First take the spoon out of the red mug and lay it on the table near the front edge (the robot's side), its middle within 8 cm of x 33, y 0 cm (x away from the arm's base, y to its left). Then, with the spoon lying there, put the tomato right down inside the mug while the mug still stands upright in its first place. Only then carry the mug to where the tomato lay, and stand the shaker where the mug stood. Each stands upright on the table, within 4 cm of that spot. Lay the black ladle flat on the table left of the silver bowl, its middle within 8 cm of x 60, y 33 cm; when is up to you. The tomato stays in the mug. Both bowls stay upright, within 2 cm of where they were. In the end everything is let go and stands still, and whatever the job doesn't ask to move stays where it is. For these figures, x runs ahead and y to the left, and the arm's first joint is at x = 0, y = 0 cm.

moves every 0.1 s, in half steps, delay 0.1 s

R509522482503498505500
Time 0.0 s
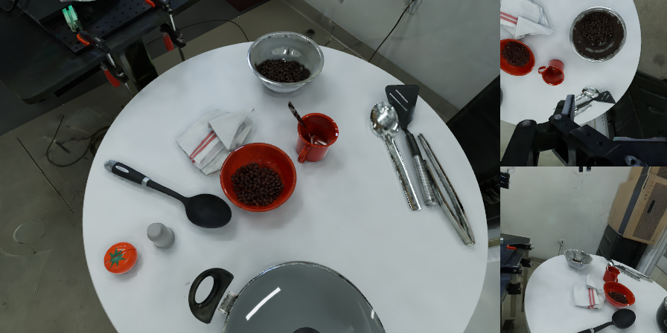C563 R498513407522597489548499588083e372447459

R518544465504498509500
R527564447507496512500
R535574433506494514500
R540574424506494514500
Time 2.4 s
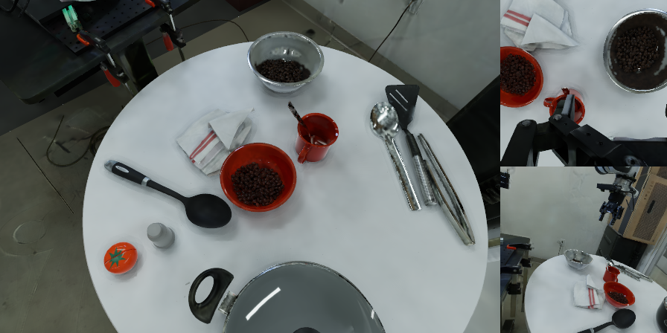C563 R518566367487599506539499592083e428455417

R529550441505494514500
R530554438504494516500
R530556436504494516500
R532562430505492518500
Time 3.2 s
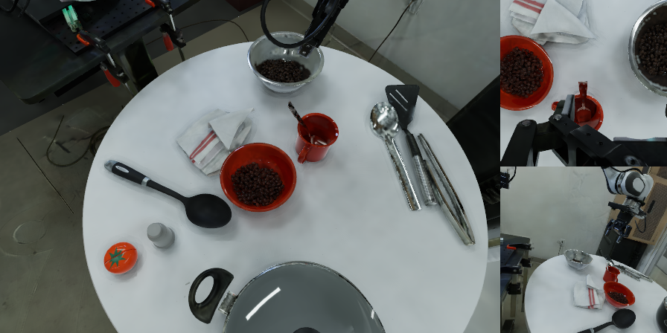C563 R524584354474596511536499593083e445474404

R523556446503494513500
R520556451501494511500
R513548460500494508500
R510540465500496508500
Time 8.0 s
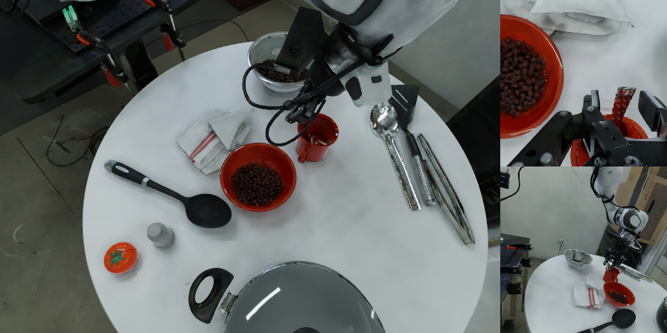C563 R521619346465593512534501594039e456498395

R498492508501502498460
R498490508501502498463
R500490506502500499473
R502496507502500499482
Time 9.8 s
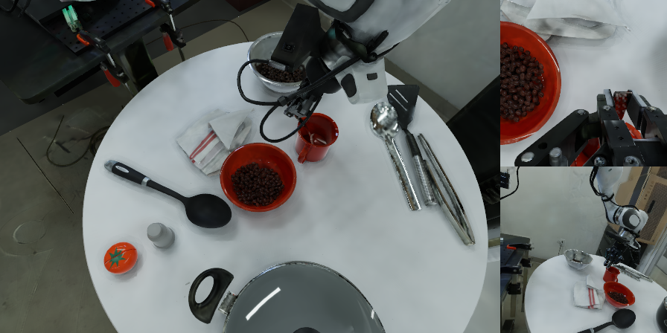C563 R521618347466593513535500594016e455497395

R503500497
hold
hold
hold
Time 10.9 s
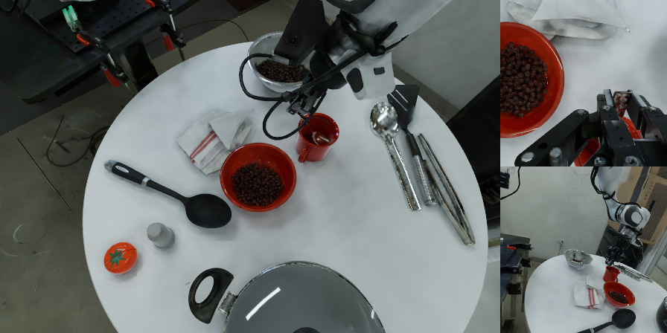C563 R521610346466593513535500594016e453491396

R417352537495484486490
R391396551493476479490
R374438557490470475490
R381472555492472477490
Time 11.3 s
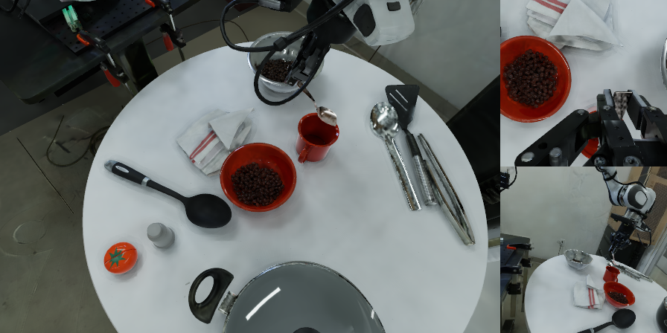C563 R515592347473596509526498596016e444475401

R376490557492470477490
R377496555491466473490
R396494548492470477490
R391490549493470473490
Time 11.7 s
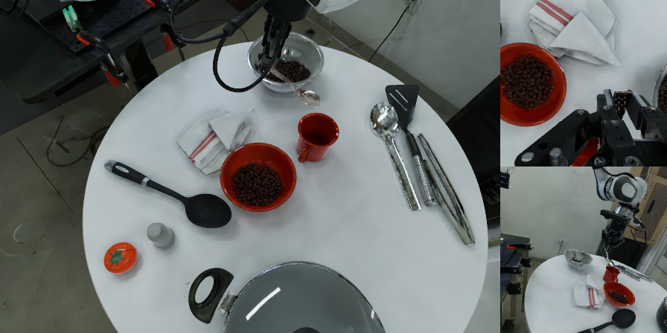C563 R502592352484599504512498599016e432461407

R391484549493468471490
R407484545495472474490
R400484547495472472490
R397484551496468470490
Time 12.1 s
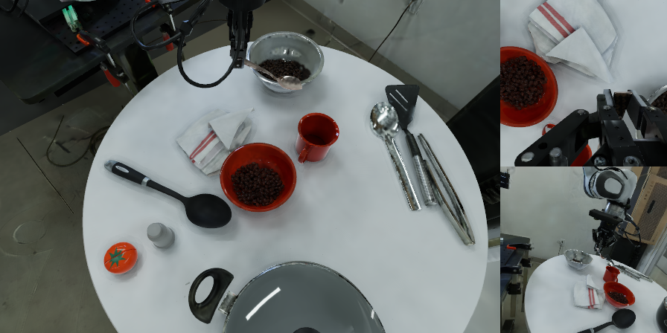C563 R491592356496600502497497600016e422453412

R411484546497474474490
R402484546497472472490
R399484545498470470490
R411486538496474476490
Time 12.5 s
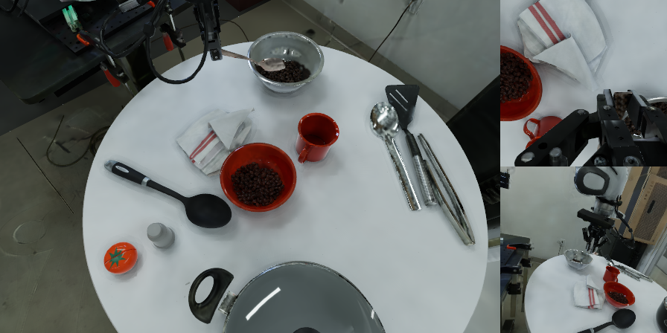C563 R481592362510599506482495598016e414449417

R403490536496472476490
R400494539497470474490
R414496532496474478490
R408506533498474479490
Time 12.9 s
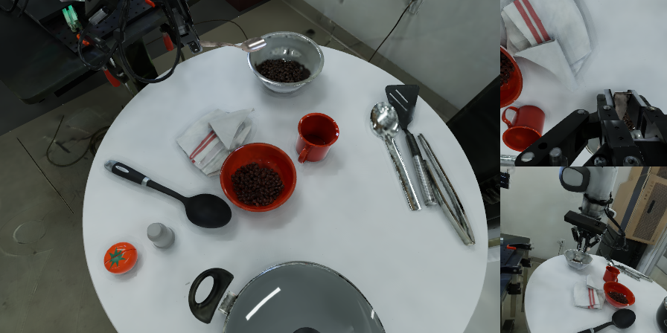C563 R470593366522597512468496595016e409446422

R404514534500472479490
R413514530501476482490
R413528530503476482490
R415538531505476483490
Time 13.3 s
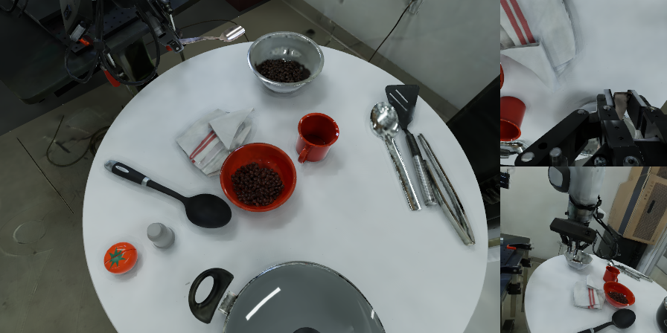C563 R460596369531594517456498590016e406446422

R423544531504478485490
R428562528506480487490
R437578526505482489490
R444580522507486491490
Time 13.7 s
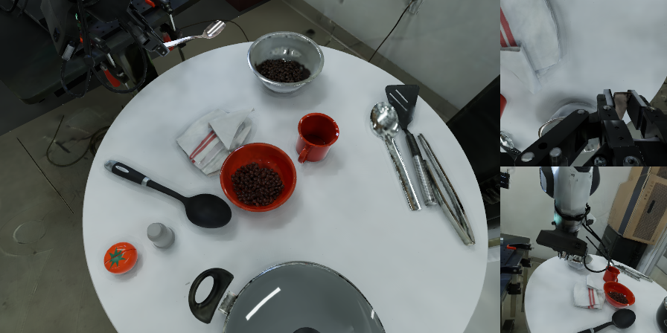C563 R452603373537590523446501584016e407448416

R454590516505488495490
R465596507505492497490
R475588501502494499490
R478594498
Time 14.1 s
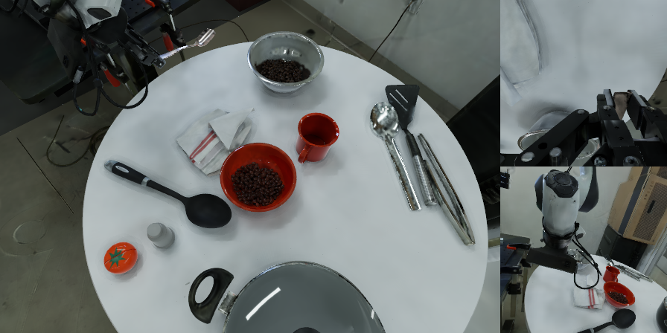C563 R448614376539588528442500581016e409453404

R478600496
R481590495e440572380
R486586498e412582376
R487580496
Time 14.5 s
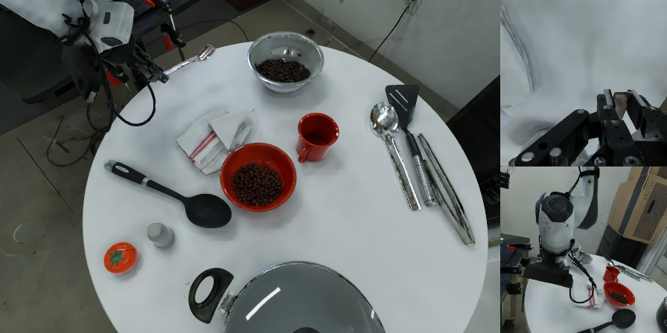C563 R447626376538588528441500581016e407462391

R487572496
R488558499e440566432
R491550502e449558444
R491540504
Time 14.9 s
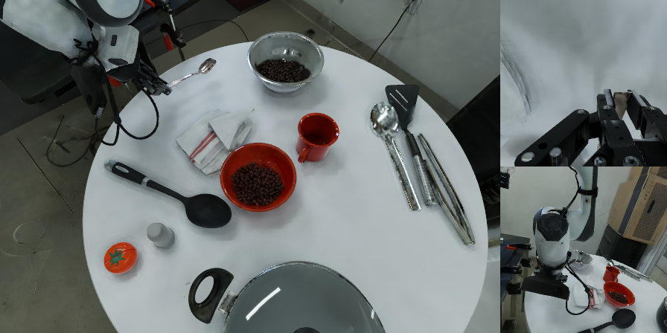C563 R446635375539587528441500581016e398471379

R489534503
R487528503
R486524505e463532477
R486522505e458532478
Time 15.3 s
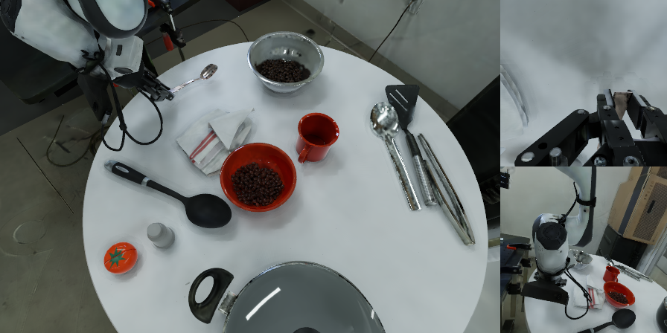C563 R447639375540587528441500581016e394477374

R486522506
R483522510
R485516510
R488510507e481512493
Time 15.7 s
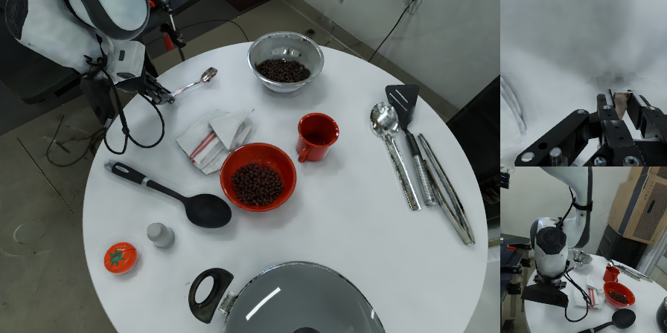C563 R446642375540587528441500581016e390481371

R490504506e487506496
R488502505
R486500506
R485500508
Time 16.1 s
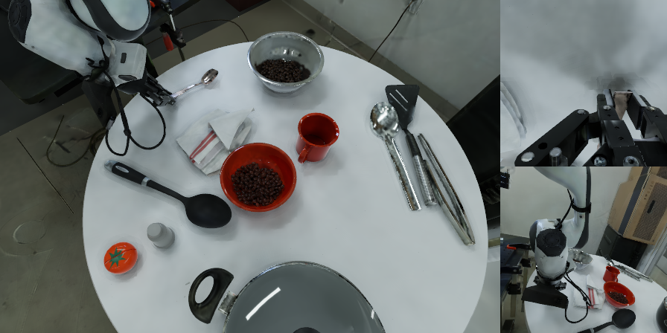C563 R447642374539588528441501581016e389482371

R487498511
R489498511
R493498511
R495496505
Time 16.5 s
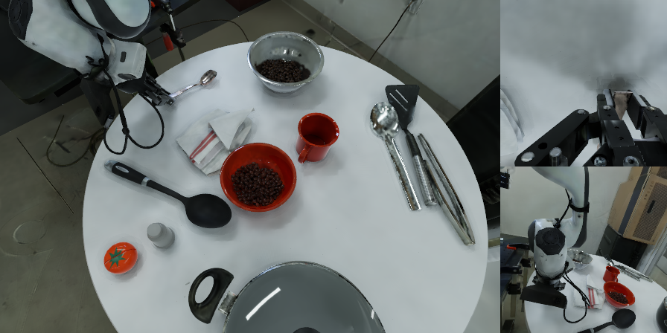C563 R445643375538588528441500581016e388482371

R498496501
R499496498
R499496498
R499496498
R499496498
R499496498
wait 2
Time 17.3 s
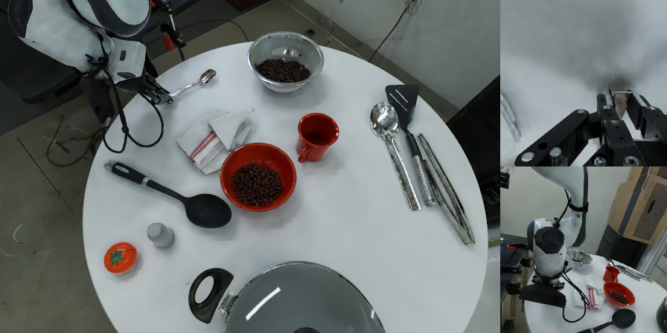C563 R445643375538589527441500581016e388482371

hold
hold
hold
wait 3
R502500501501500498520
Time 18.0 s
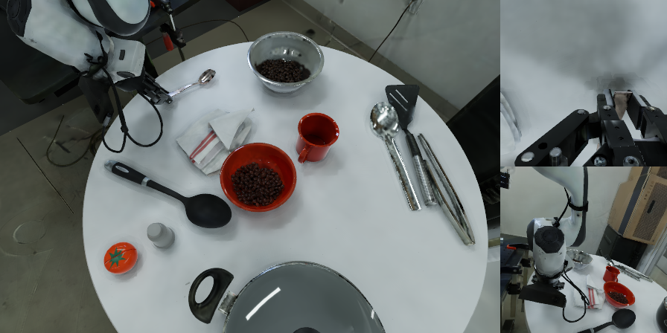C563 R445642375537589527441500581016e388482371

R502500501501500498520
R502500501501500498520
R500500500501500498512
hold
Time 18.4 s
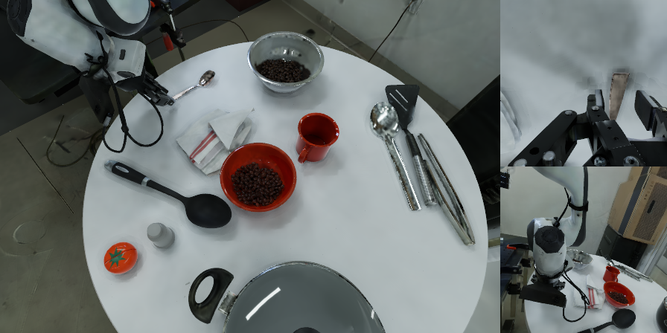C563 R445642375538589527441500581036e388482371

hold
hold
hold
hold
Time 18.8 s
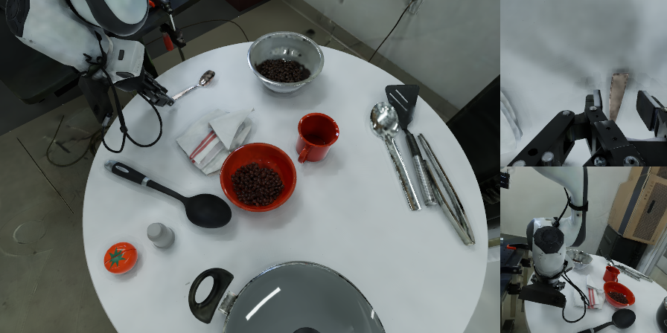C563 R445642375538588527442500581036e387482371

hold
hold
hold
R501474496
R500446492
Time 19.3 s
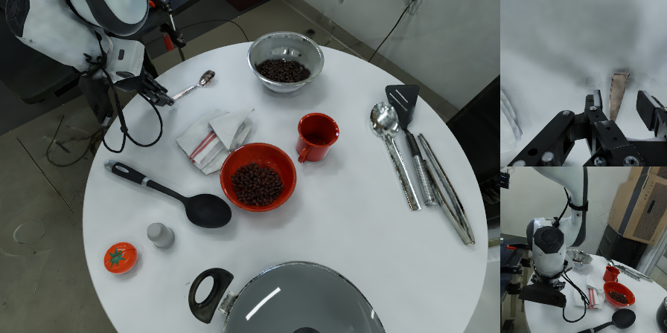C563 R445642375538588528441500581036e388480372

R497408466496500505534
R490380439495500509534
R487386418492502514532e545380601
R483404410491500518522e548404590
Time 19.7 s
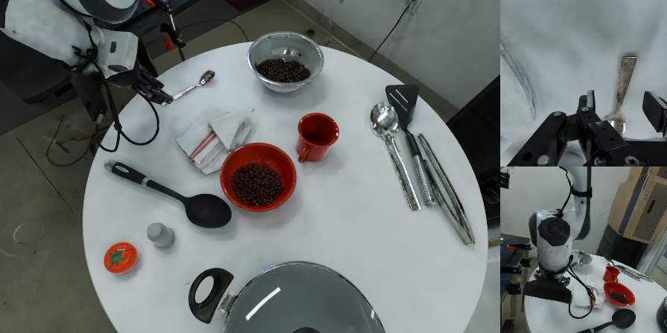C563 R446630368539588527441502580056e390471379

R481428412491500518513
R484458438494502515500
R489476426494502513500
R495486414494502513500
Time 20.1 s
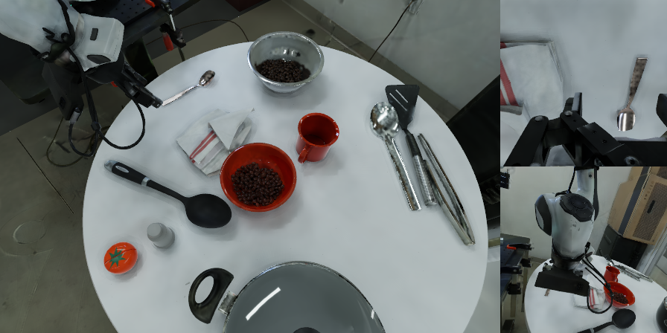C563 R443621358532592523439501579070e394462388

R497490398494502513500
R502492411495504511500
R503496407495504511500
R503500405493502511500
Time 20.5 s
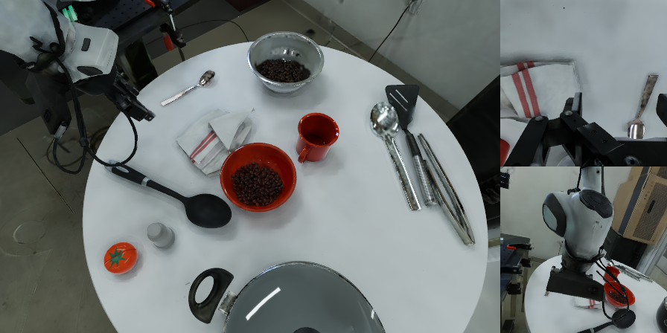C563 R442619347528594521439501579070e397462388

R502504393492502512500
R504508410495502509500
R505512406495504509500
R504516402495504511500
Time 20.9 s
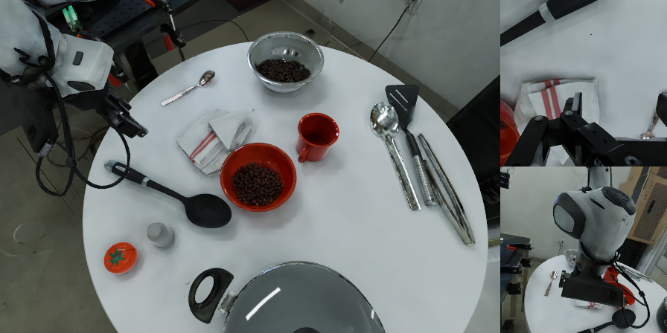C563 R441618335523596517438501579070e399463387

R503518391492502512500
R506518408495502511500
R508518405493502511500
R505518400493502511500
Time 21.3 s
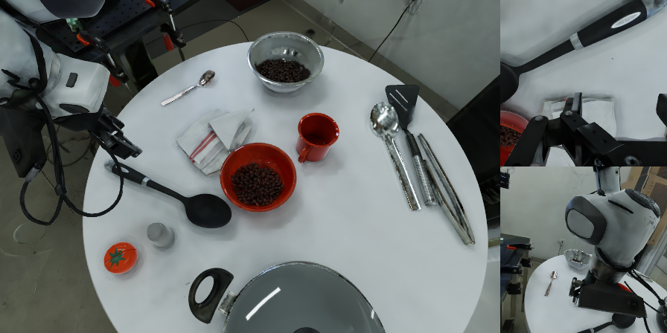C563 R440618323519597514438501578070e402466384

R504518389492502512500
R505518406495504509500
R506518402493504511500
R505520398493502511500
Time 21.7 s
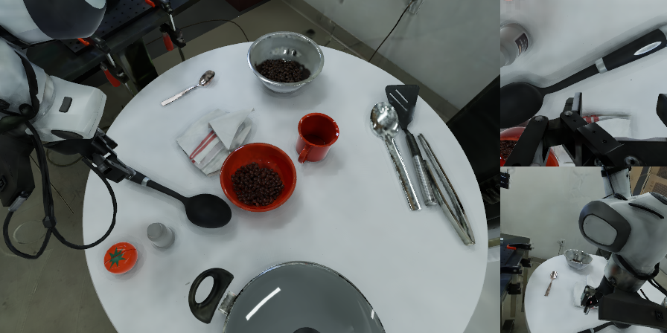C563 R439618311515598511437501578070e404470381

R504518389492502512500
R505518406493502511500
R506520402492502512500
R505520398492502512500
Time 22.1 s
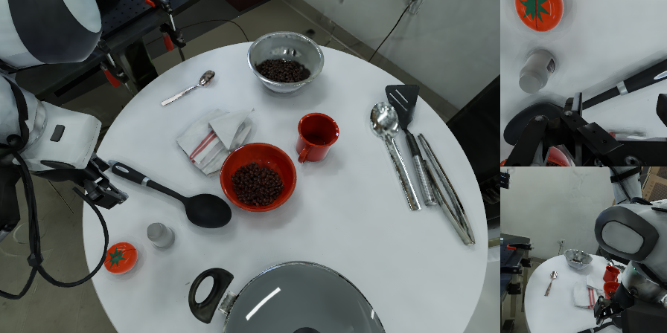C563 R437618299511599508437501578070e406474377

R505520391492502514500
R507520407493502511500
R507520413493502511500
R509520422493502509500
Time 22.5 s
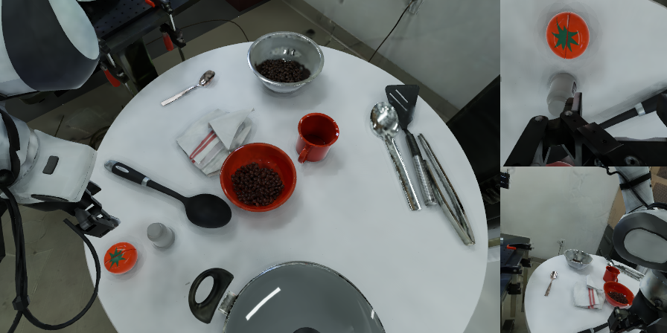C563 R436618288506600505437500577070e408480374

R508518425493502509500
R510518432493502509500
R510518441493502509500
R512518456496502507500
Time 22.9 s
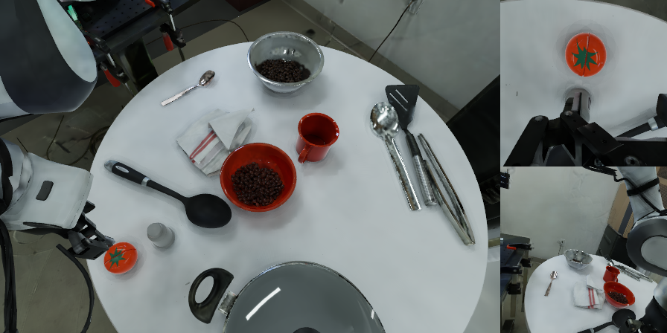C563 R436618280504600503436501577070e409484371

R513518462496502507500
R512516464496502507500
R511514461496502507500
R511514461496502505500
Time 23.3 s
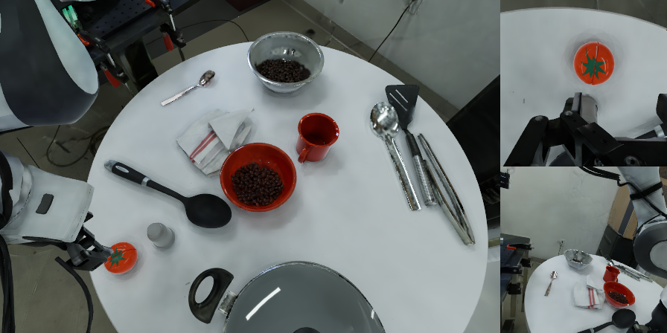C563 R436618277502600502436500577070e410486370

R511514461496502505500
R511516468496502505500
R511516474496502505500
R512516480496502505500
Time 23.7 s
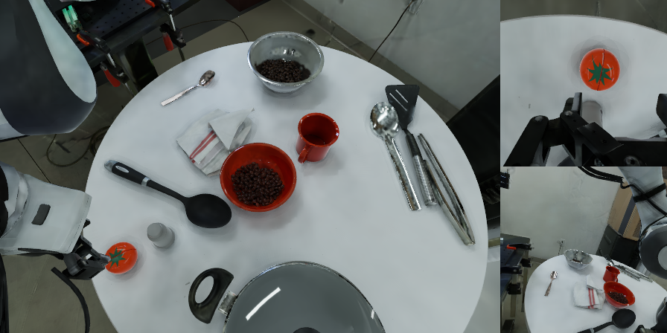C563 R435618275502600501436500577070e410488369

R513514483496502505500
R512514485496502505500
R512512485
R512512487
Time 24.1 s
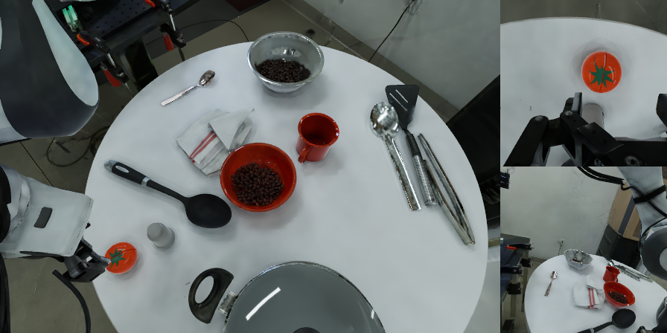C563 R436619274501600501436500577070e411489369

R509510490
R504506493
R499502496
R496498499
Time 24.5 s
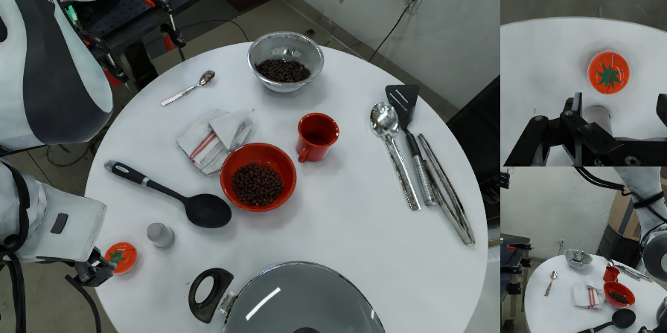C563 R437621272499600500437500577070e413491369

R496496501
R499496502
R501496502
R501498504
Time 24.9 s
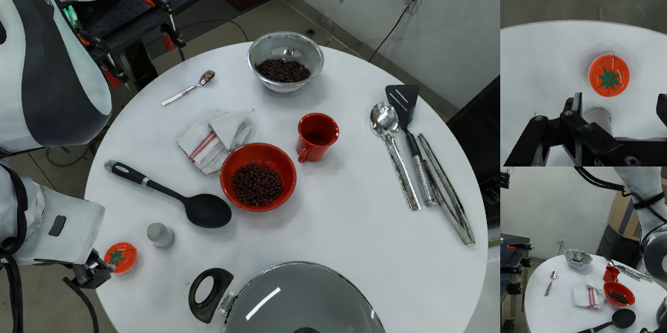C563 R437621272499600500437500577070e413492368

R501498504
R501498504
R501498504
R501498504
R501522504
R503546505
R503566505
R504576501
R505572495
R507552489
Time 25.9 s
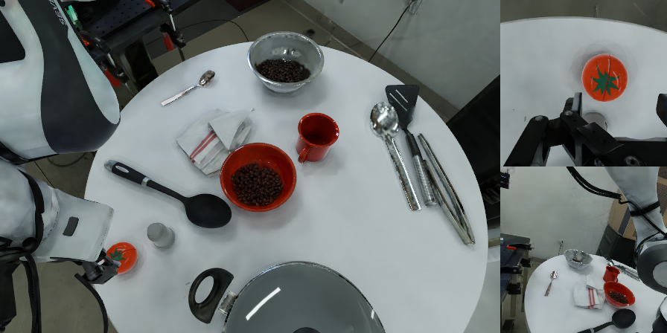C563 R436629275498600501437498577070e413495367

R509542484
R509534482
R509530482
R509528484
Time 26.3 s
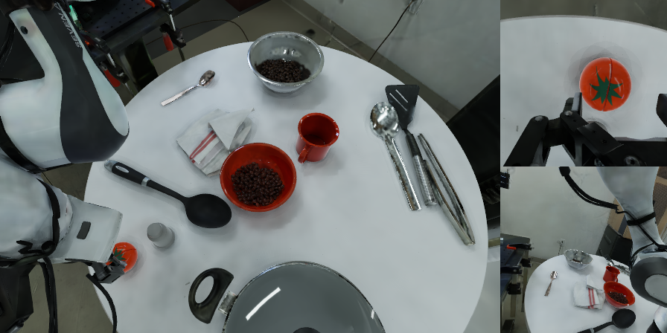C563 R436633274498600501437498577070e414498366

R508530486
R508530486
R508530486
R508528486
